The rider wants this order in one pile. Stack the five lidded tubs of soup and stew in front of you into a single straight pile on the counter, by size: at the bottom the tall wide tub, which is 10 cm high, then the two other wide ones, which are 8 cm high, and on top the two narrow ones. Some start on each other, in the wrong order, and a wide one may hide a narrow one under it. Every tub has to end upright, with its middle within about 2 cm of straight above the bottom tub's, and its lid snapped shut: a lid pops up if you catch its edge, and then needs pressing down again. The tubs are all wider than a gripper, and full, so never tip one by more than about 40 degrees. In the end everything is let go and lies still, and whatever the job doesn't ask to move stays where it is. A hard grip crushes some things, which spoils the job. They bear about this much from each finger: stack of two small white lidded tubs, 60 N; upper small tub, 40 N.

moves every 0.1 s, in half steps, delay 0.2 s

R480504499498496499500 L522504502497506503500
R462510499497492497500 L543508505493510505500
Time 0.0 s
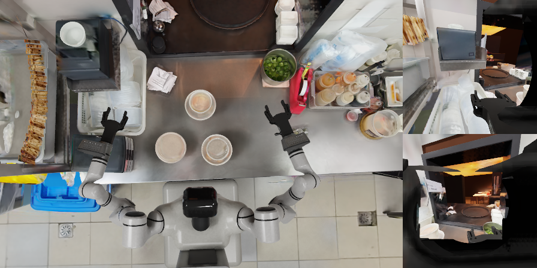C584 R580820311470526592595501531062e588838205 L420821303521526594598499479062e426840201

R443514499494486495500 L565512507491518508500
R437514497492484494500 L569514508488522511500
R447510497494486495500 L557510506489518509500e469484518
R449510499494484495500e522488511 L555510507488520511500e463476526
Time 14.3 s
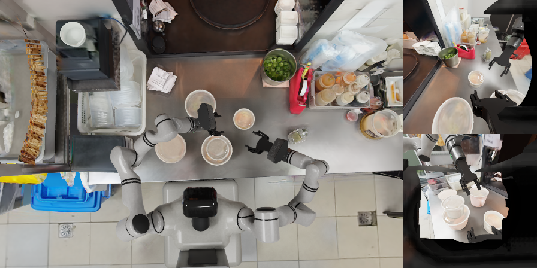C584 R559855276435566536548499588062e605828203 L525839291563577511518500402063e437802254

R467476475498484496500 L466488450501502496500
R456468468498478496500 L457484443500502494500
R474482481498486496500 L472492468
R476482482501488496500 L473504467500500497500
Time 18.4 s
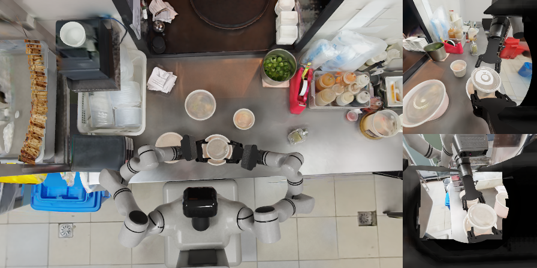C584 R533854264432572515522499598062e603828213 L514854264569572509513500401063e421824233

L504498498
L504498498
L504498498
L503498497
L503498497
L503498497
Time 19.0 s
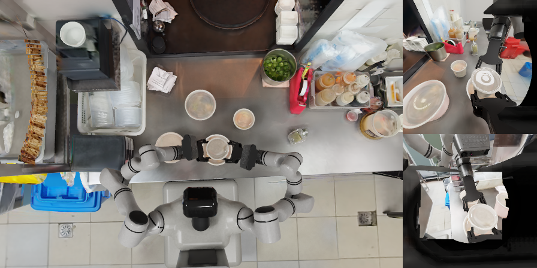C584 R532854264432572515522499598062e602828214 L515855265568572510513500401063e422824233

L503498497
L503498497
L503498497
L503498497
L503498497
R499494502 L503492497
R499486502 L503486497
R499472502 L504472498
R499462502 L504462498
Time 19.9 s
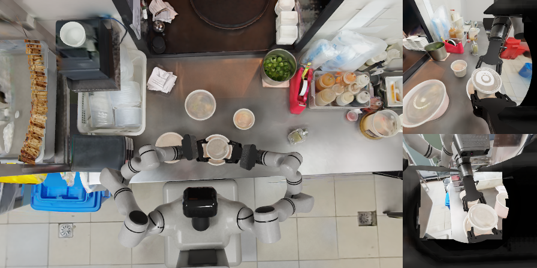C584 R532854264432572515522500598062e603828214 L515854265568572510514500401063e422824234

R499462502 L501464498
R499468502 L501470498
R497482500 L503484497
R497492500 L503494497
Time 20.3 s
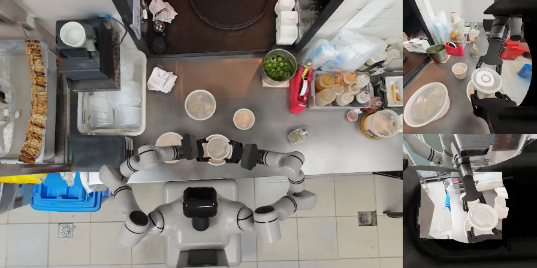C584 R532848264432572515522500598062e604825218 L515848265568572510514500401063e422821237

R497496500 L501498498
R497496500
R497496500
R499496502
R499496502
R499496502
R499496502
R499496502
R499496502
R499498502
R499498502
R507492511 L511492509
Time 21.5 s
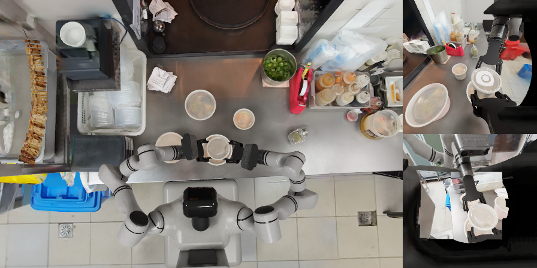C584 R532847264432572515522500598062e605824219 L515847264568572509514500401063e422819238

R515486520 L519486518
R526480535 L531480531
R536476544 L541478542
R543478552 L547478550
R546482554 L550482552
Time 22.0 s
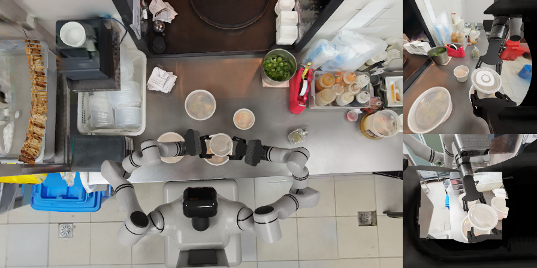C584 R536844269432572515522500598063e607821222 L519844269568572509514499401063e426817243

R539484546 L544484544
R539490546 L544490544
R546494551 L550494550
R544496550 L548496548
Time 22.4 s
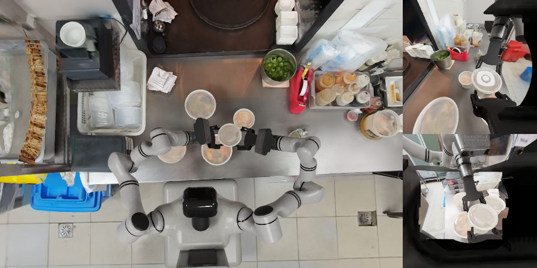C584 R545841279432572515521500598063e609815227 L528841279568572509514499401063e434811249

R543504549 L547504547
R546510551 L548510548
R533508538 L539508535
R525512532 L532512530
